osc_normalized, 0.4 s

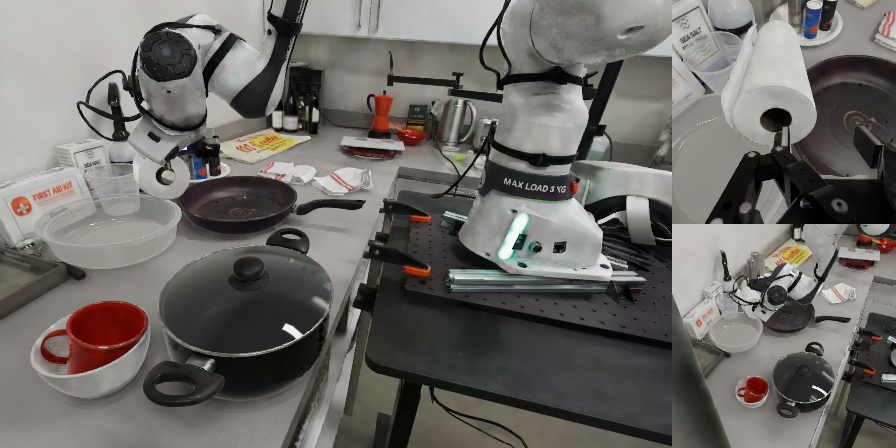R 653 -72 185, 45 -60 -66, -80 -61 1, 66. Camera 170 565 434, 18 -87 -46, -97 -24 7

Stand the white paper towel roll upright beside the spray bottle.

[0.081, -0.105, -0.116, -0.005, -0.006, 0.001, -0.50]
